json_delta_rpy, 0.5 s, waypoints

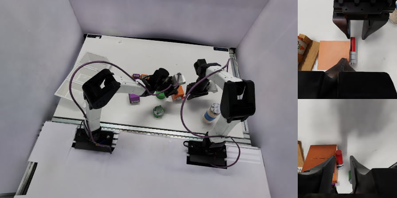R 289 -203 60, -2 0 -100, -95 -30 2, 27. L 290 -124 95, 28 -84 -46, -95 -31 -1, 0. Camera -198 5 891, 47 3 -88, 11 -99 2

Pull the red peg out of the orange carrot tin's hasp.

{"right": {"position": {"x": 4.9, "y": 10.6, "z": -16.0}, "rotation": {"roll": 0.2, "pitch": -0.9, "yaw": 0.2}, "grip": 0.31}, "left": {"position": {"x": -5.0, "y": 9.5, "z": -36.0}, "rotation": {"roll": 3.9, "pitch": 3.0, "yaw": 0.1}}}
